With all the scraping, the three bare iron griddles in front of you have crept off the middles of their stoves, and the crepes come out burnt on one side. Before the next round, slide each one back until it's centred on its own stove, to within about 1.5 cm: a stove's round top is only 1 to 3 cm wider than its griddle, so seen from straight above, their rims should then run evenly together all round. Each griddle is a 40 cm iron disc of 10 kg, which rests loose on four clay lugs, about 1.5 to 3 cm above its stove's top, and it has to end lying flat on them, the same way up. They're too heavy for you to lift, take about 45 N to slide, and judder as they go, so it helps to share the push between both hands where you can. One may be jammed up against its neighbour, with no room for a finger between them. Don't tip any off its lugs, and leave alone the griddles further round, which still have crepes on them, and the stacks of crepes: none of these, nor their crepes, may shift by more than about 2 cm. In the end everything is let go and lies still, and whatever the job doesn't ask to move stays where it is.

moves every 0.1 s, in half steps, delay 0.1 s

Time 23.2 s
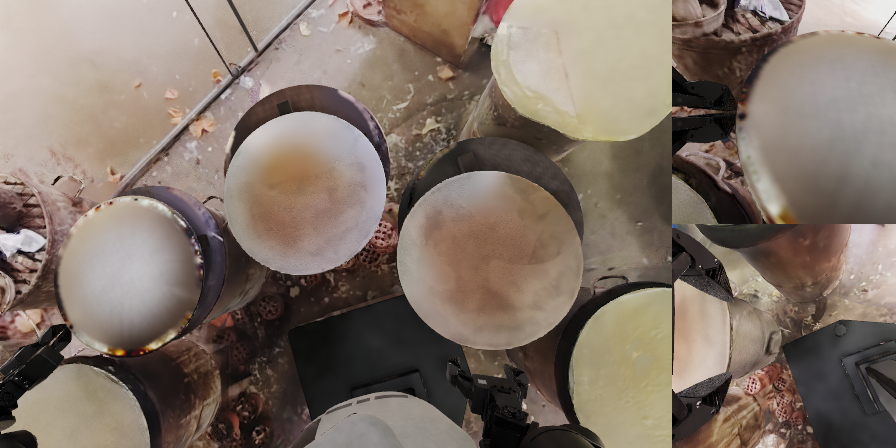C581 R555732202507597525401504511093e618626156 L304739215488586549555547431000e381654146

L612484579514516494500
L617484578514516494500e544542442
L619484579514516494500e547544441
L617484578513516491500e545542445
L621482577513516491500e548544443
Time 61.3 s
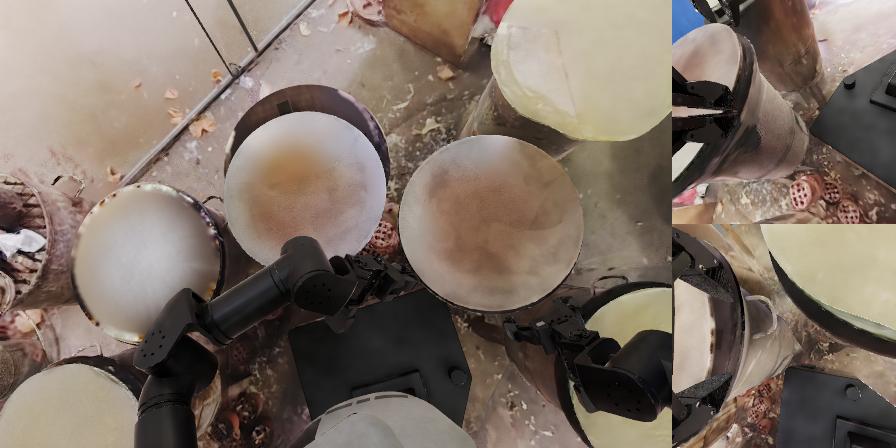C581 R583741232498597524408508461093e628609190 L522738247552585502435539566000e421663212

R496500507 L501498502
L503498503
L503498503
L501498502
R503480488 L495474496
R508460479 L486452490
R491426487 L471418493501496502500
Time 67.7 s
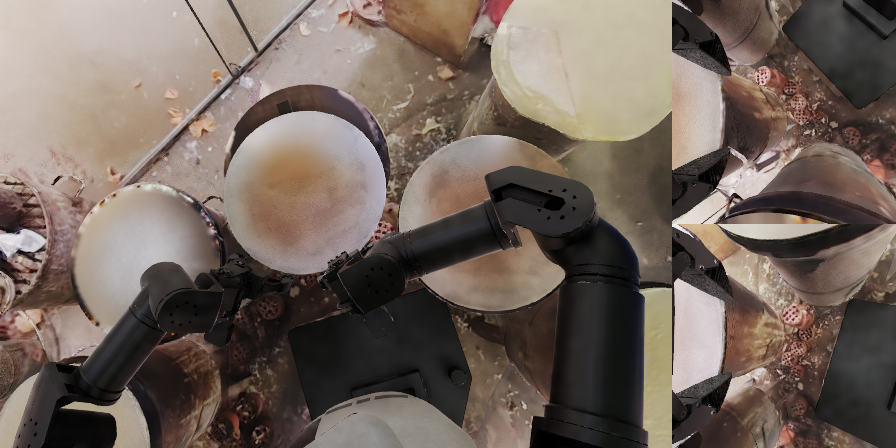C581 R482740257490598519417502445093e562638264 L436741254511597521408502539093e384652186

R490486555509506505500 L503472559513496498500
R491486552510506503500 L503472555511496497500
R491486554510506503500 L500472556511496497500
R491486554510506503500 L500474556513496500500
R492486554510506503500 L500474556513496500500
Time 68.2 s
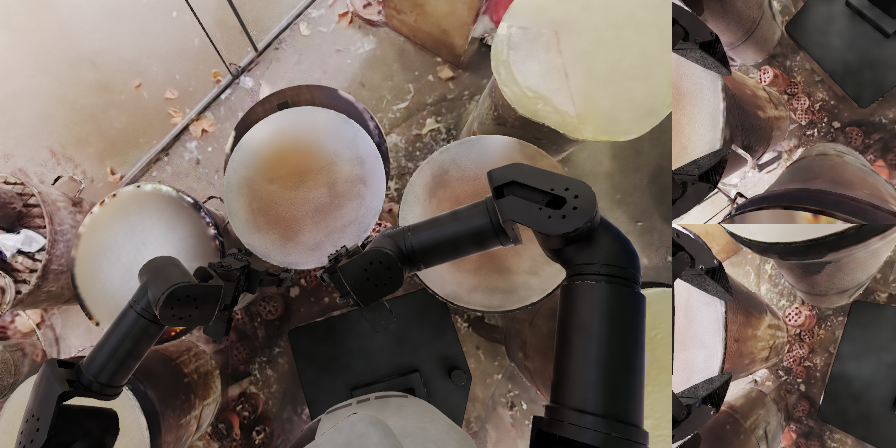C581 R481740260490598520416502445093e562637264 L436741257511597521408502540093e385652188

R491486554508506502500 L500474556513496498500
R491486554507506504500 L500474556511494497500
R491486554509506505500 L501474554511494499500
R492486554510506503500 L501474554511496499500
R493486552510506503500 L498474556513496500500
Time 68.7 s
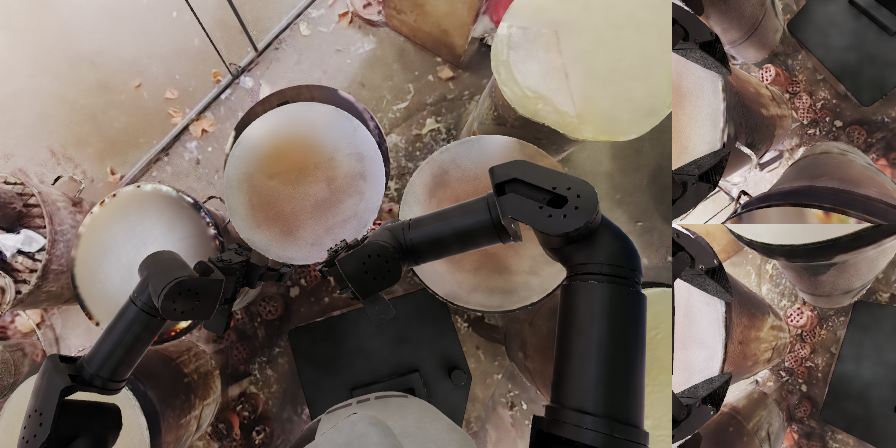C581 R481740263490598519416502445093e561636265 L436741259511597521408502540093e386652189

R492486554510506503500 L498474556513496498500
R493486552508504502500 L499474554511496497500
R494486555508506502500 L498474556511496499500
R492486554510506503500 L500472563513494500500e505492518
R491486558512506503500 L499474560513494500500
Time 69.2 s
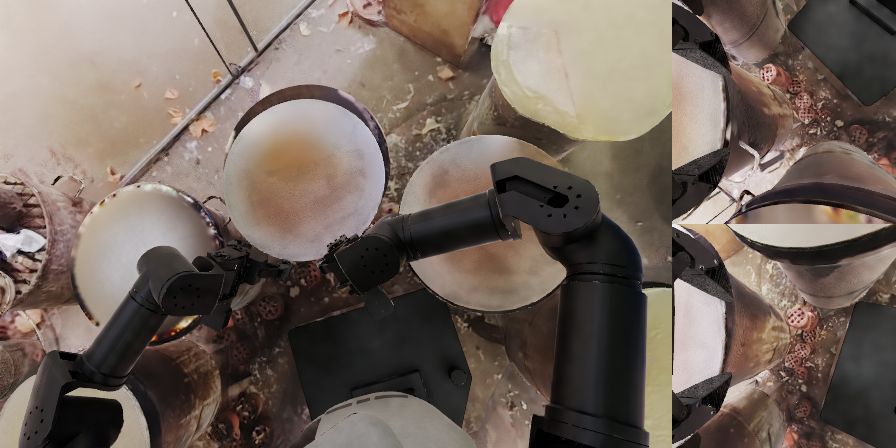C581 R481740265490598519417502445093e561635265 L436741261511597521408502540093e386651191

R492486556510506503500 L500474558513494498500
R492486554510506503500 L500472565513496498500e504492516
R493484558510506503500 L498474562513496500500
R493484560510506503500 L497472574515494500500e506490523
R492484564512506503500 L497470582515494498500e509488528
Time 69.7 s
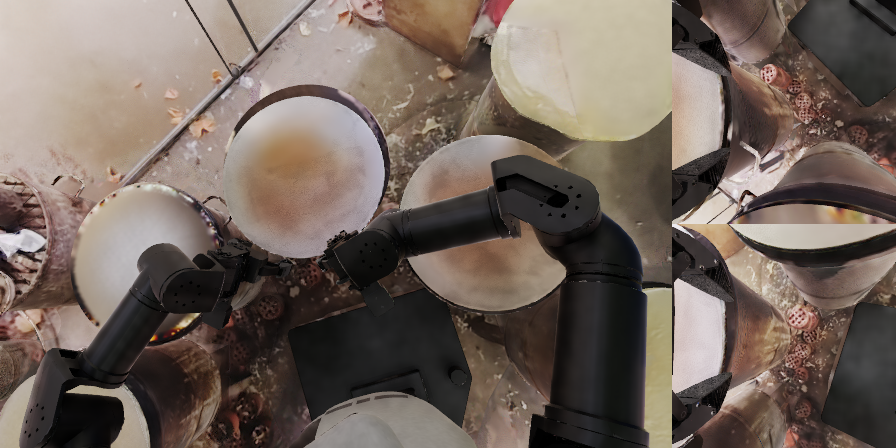C581 R481740266490598517417501444093e561634265 L436741262512597520408503540093e387651192

R491484566513506504500 L498470585516494501500e509490526
R491482574513508504500e496484505 L499470589516494501500e512490529
R494484571512508503500 L498472579515494500500
R491482581513508504500e494482505 L499462625523490500500e519488543
R492484577514508502500 L503468582515494498500
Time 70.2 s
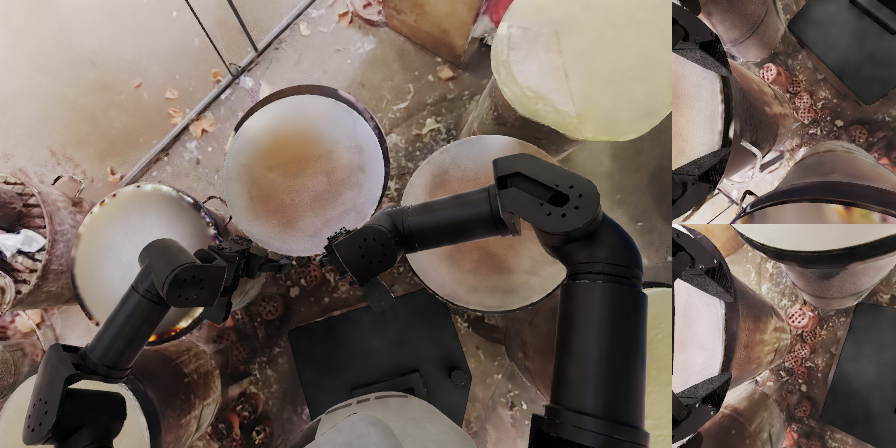C581 R481740268490598517417501444093e560634265 L436742259512598517409504541093e388651194

R490480583516508503500e494484505 L505460624523492499500e520486545
R492482577513508504500 L508464586517494499500
R491480593516508503500e494480507 L510456628523492499500e521484548
R491480593518508503500e492480506 L511462589516494496500e513482535
R488480597518508503500e492482506 L517452632524492497500e522480552
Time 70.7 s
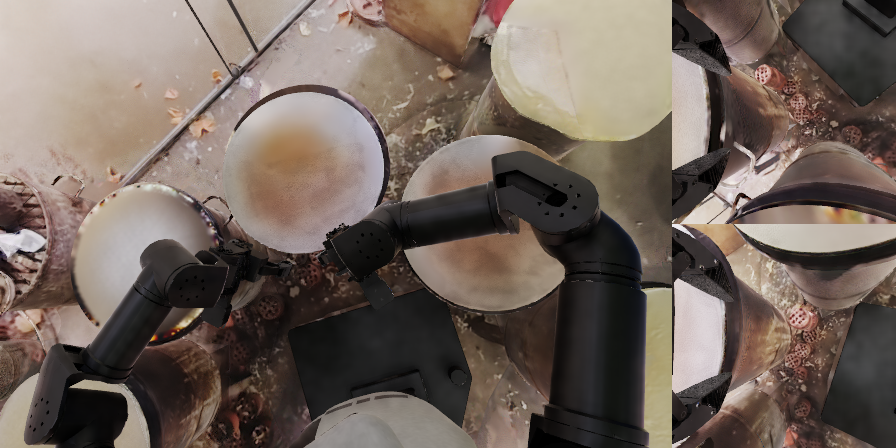C581 R480740268489598516417500444093e560633265 L436743265512598519408503540093e388652193

R500500500500500500500 L500500500500500500500
R500500500 L500500500500500500500
R498500527506504500500 L498502485
R500498513 L494508477
L496502493
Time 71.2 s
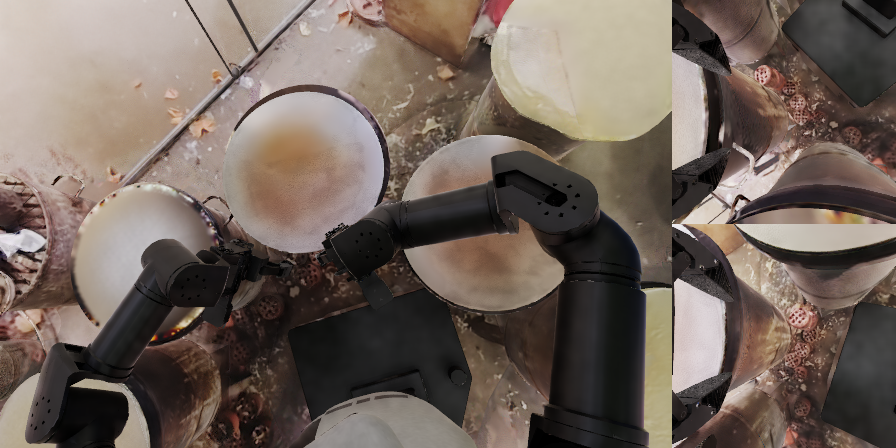C581 R480740269490598517417501445093e560633265 L436744260512598516409504541093e388652194

L495502494
L495502494
L497502495
L497502495
hold
hold
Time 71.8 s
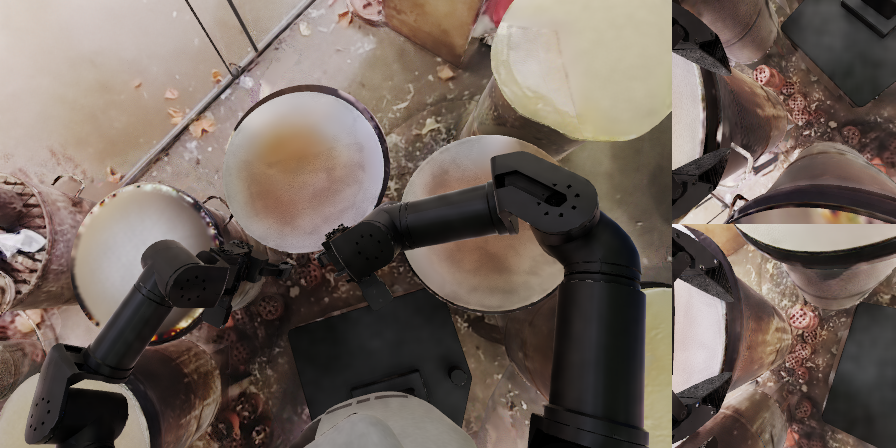C581 R480740268490598517417501444093e560633265 L435744260511598516409504541093e388652193

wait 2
R502500499 L498492508504498501500
R504500499 L499482516506496500500
R502502501 L503484518504496499500
R501502502502502499500 L505490520
R499502502504504499500 L503492524
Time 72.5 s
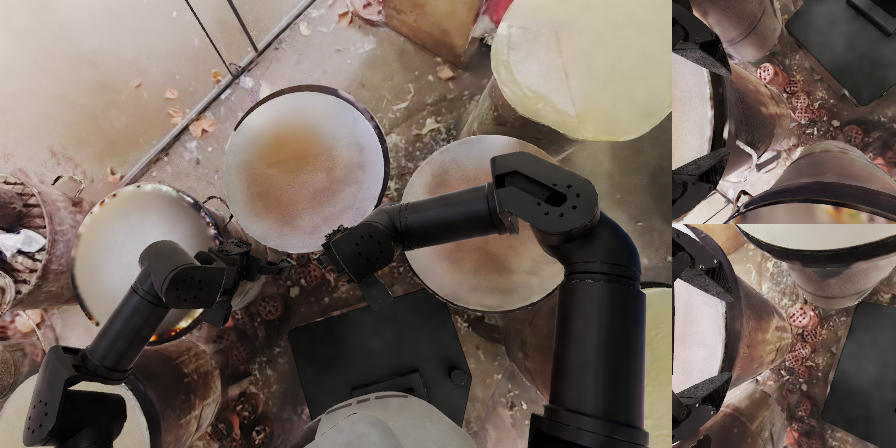C581 R480740268490598517417501445093e560633265 L436742262511598518408503539093e388651193

R497498510 L506488529504500499500
R495494515504500501500 L506486531508498500500
R493492523506502502500 L509484532509498498500e499486510
R491490531508504502500 L513480535509498498500e499486512
R491486539510504503500 L515474542511498497500
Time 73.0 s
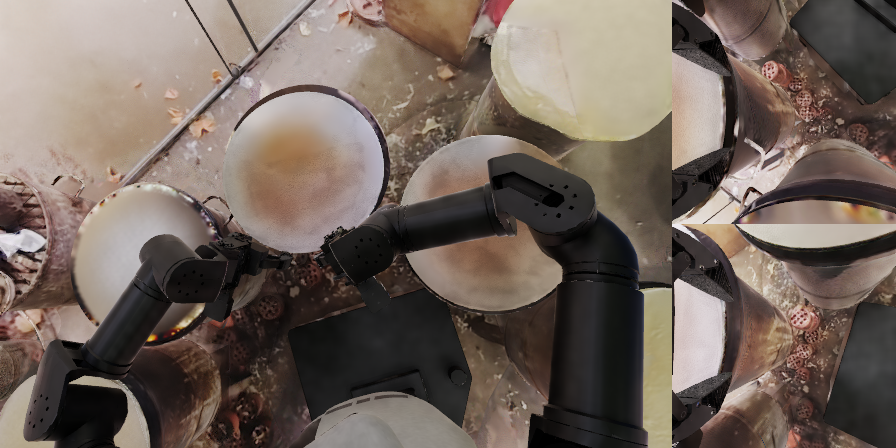C581 R480740268490598518416502445093e559634265 L436741265510598520408502539093e389650195

R488482547512504503500 L516470551514498496500
R487478552513504504500 L517466557516498496500
R488478555513504504500 L516466559516498496500
R486478554511504505500 L517466557514498496500
R486480556509504505500 L517466557512498495500
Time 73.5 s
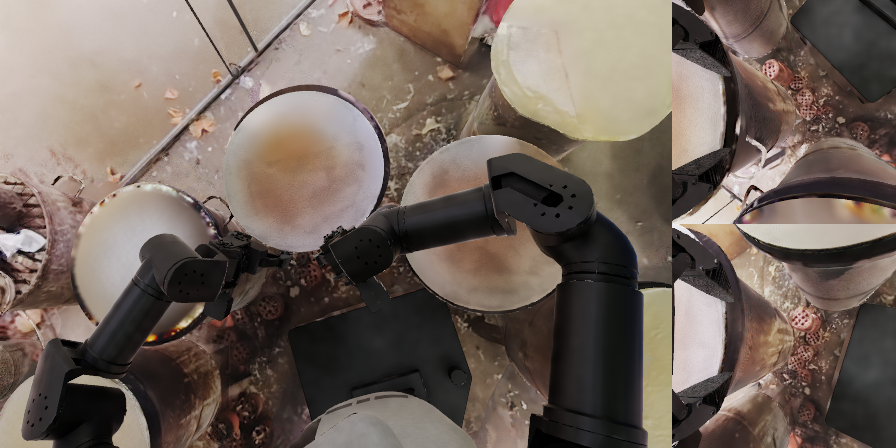C581 R480740269490598519416503445092e559634265 L435741266510597521408501539093e389650196

R486480556509504505500 L517466557512498495500
R486478554512506503500 L516466559514498496500
R485478552511504505500 L517466557514498496500
R485478552509504505500 L517468557514498496500
R487478552509504505500 L514468558514498496500
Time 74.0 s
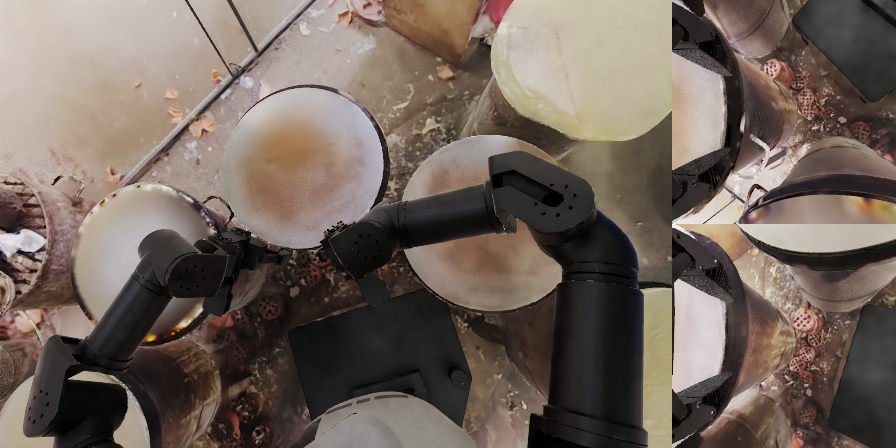C581 R480740272490598519416503445093e559633266 L435741268510597520408501539093e389649197

R486478554509504505500 L514468560514498496500
R487478552509504505500 L514468560513498498500
R486478556512506503500 L518464574516498496500e511488526
R487478559512506503500 L520464575516498496500e511486526
R488478561511504505500 L517470570513498498500
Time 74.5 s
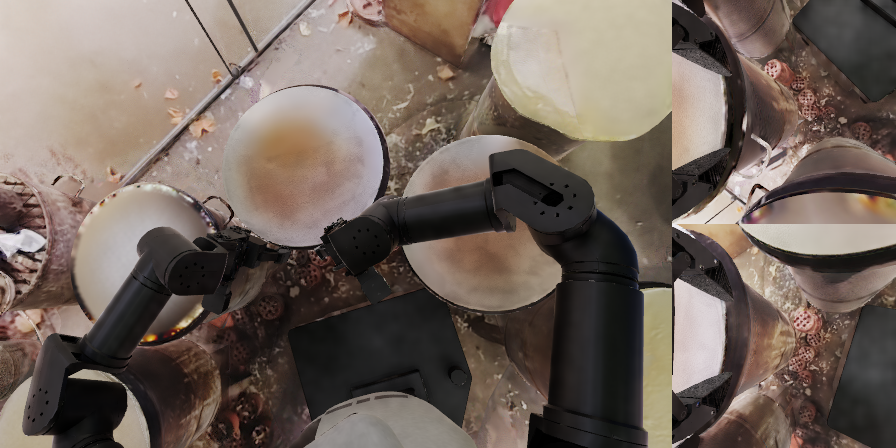C581 R480740273491598519416503445093e558633266 L435741268511598519408502540093e389649198

R488476561511504505500 L522464588518496497500e518490530
R488476561513506504500 L522466567516496496500
R488478555512506503500 L526462583520496495500e510490522
R489478551511506505500 L522470559514498496500
R490480547509506505500 L533460587521496494500e513488527
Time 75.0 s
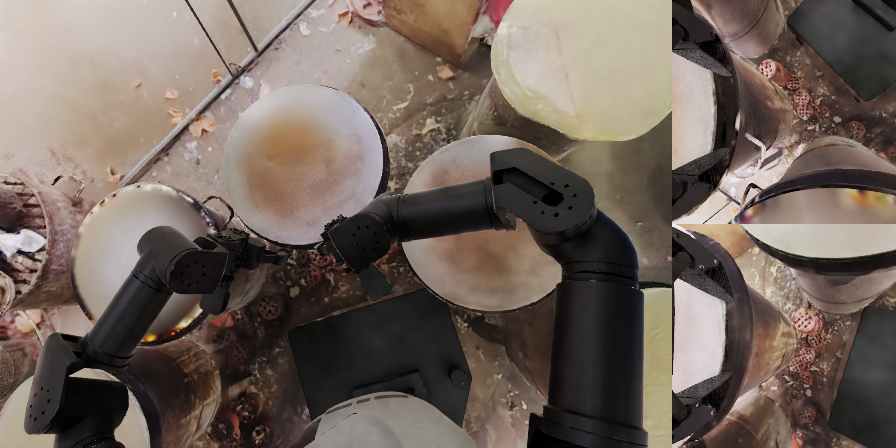C581 R480740274491598519417503445093e558632266 L434741271509598520408501540093e390649199

R491482543509506505500 L527472550512498495500
R491482539510504503500 L537464573517496492500e512486524
R492484535508504502500 L525474543510498495500e505486518
R492486533508504502500 L540468564514496494500e509486526
R493486529505504504500 L525478536507500496500
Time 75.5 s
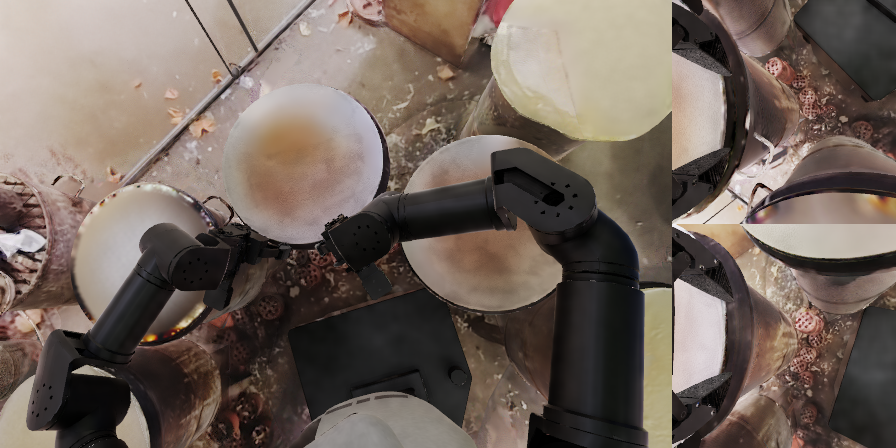C581 R480740275490598519417503445093e558632266 L435741271509598519408501539093e391649200

R494488527505504504500 L523480534510500495500
R493488523506504502500 L522482531508500494500
R493488523506504502500 L520482531507500496500
R493490523 L520480531507500496500
R493490523 L520480531509500496500
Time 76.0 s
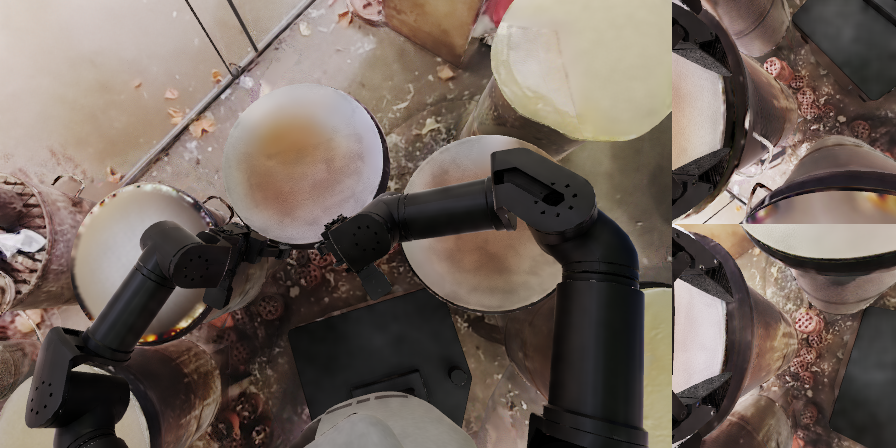C581 R480740275491598519417503445093e558632266 L435741271509598519408501539093e391648201

R493490523 L520480531510500495500
R493490523 L520480531510500495500
R493490523 L520480531507498496500
R493490523 L520480531507498496500
R493490523 L520480531507500496500
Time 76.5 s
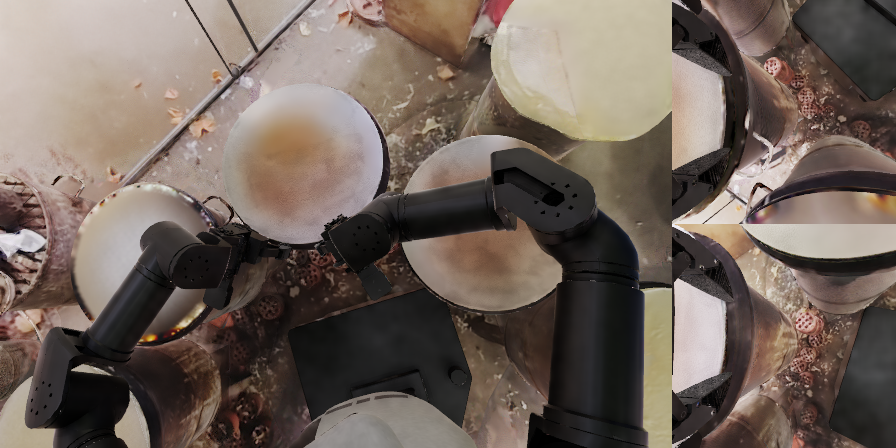C581 R480740275491598519417503445093e558632266 L435741271509598519408501539093e391648201

R493490523 L520480531510500495500
R493490523 L520480531510500495500
R493490523 L520480531507500496500
R493490523 L520480531507500496500
R493490523 L520480531507500496500
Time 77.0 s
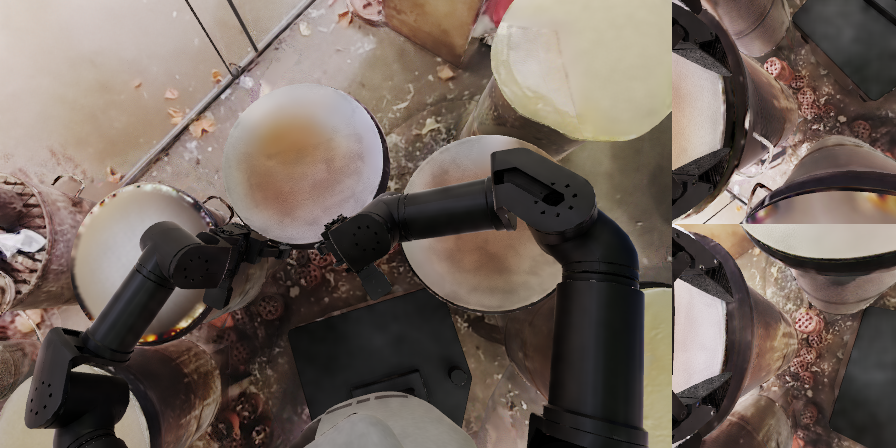C581 R480740275491598519417503445093e558632266 L435741271509598519408501539093e391648201

R493490523 L520480531509500496500
R493490523 L520480531509500496500
R498498508500502500500 L508490517505498497500
R504504493496500499500 L495500503500498500500
R510484486 L493480494
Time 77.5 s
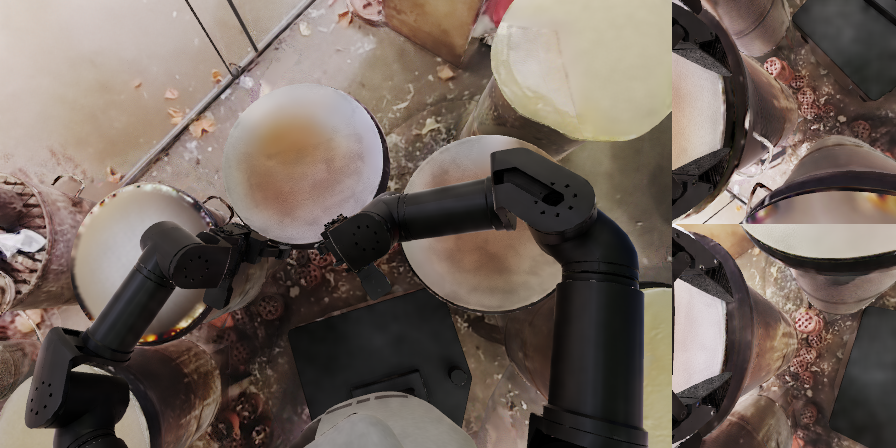C581 R480740274491598519417502445093e559631266 L435741271509598519408501539093e390647200

R516464482 L491458487
R513422491 L492418493
R508392502 L493388504
R516384517 L480380511
R531394524 L467388505
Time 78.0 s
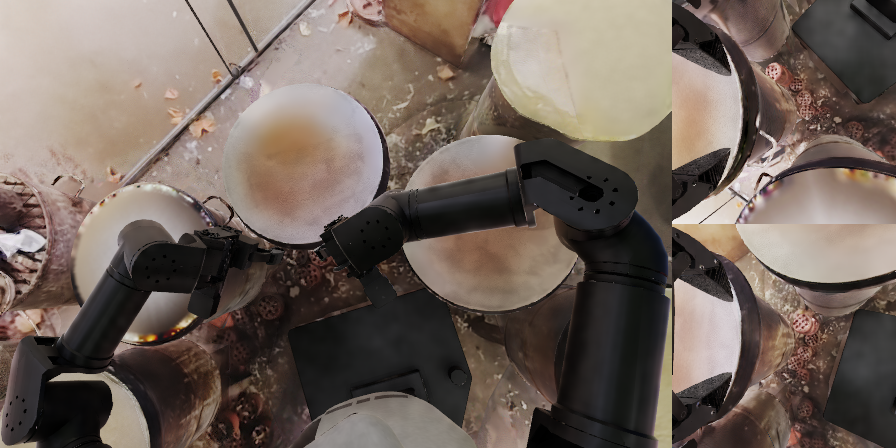C581 R483721272491598517417502445093e565624266 L433721267510598518408502539093e386641199

R540436528 L459428498e469444485
R540470528 L457464498e471454479
R529494515 L469490493
R513498506 L488496499
R504502499
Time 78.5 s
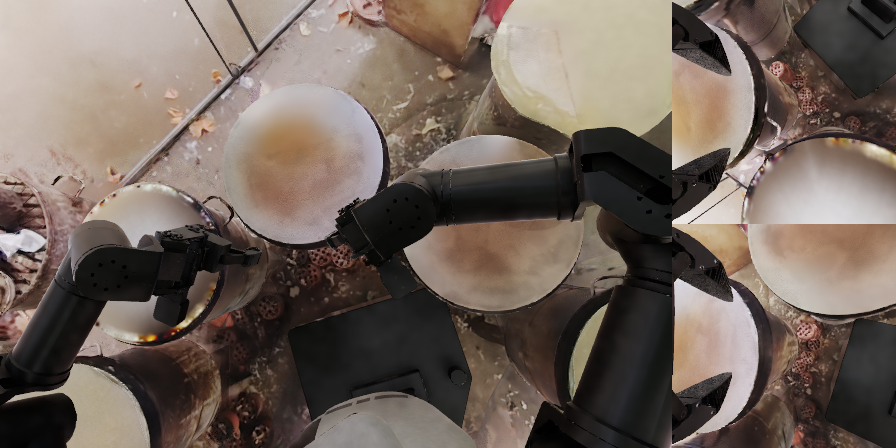C581 R489712277490598518417502445093e573617266 L426711266509598520408501538093e381632196

R506502500
R506502500
R506502500
hold
hold
hold
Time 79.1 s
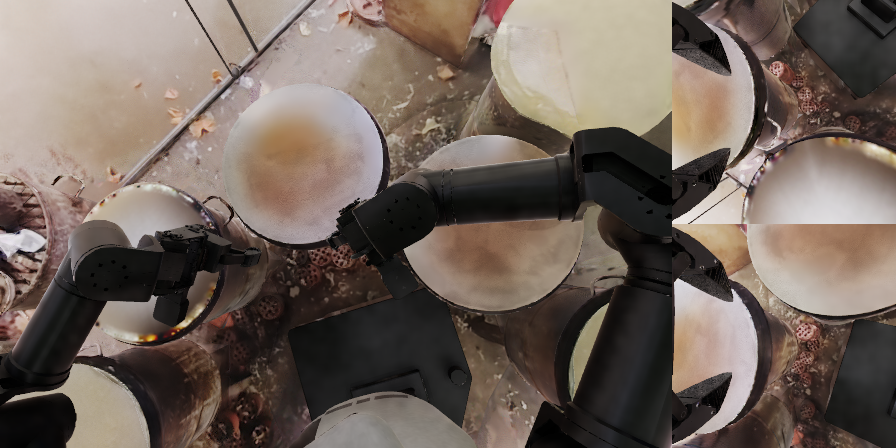C581 R490712276491598518417502445093e573617265 L426711267509598520408501539093e381632196

hold
hold
hold
hold
hold
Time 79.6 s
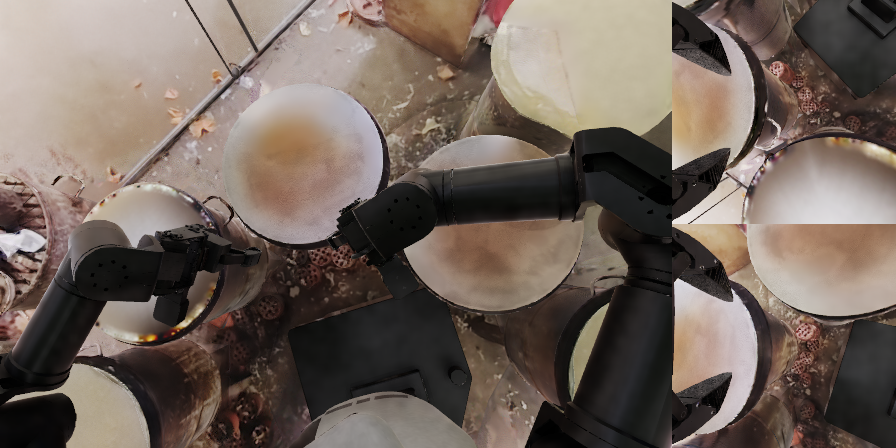C581 R490712276491598518416502445093e573617265 L426711267509598520408501539093e381632196

hold
hold
hold
hold
hold
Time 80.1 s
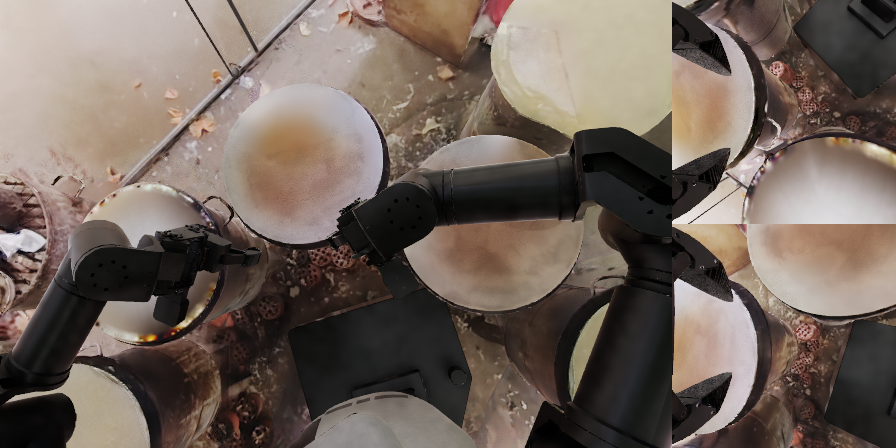C581 R490712276491598518416502445093e573617265 L426711267509598520408501539093e381632196

done
